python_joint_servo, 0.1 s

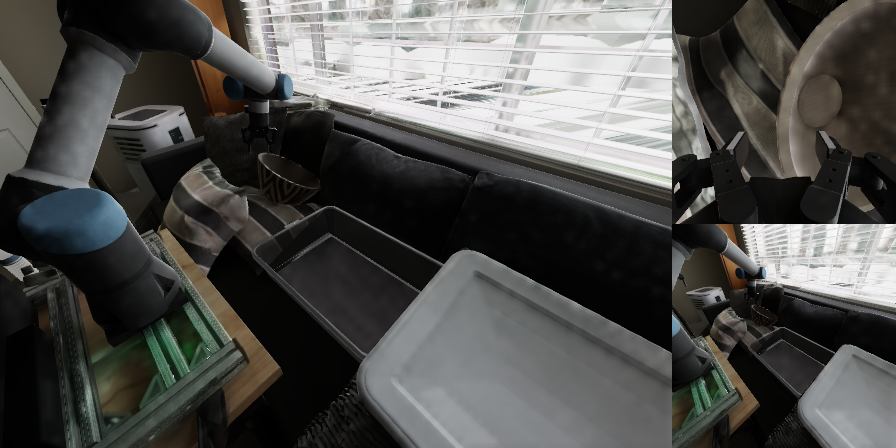R joints -154 -42 73 -113 -81 -42, 570 472 339, -19 9 -98, 90 -38 -21, 60. Camera 67 -539 782, 52 59 -62, 71 -70 -6
arm.servo_j([-2.686, -0.735, 1.266, -1.964, -1.409, -0.726])
arm.gripper.move(0.060)

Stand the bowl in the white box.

arm.servo_j([-2.680, -0.712, 1.291, -2.010, -1.407, -0.720])
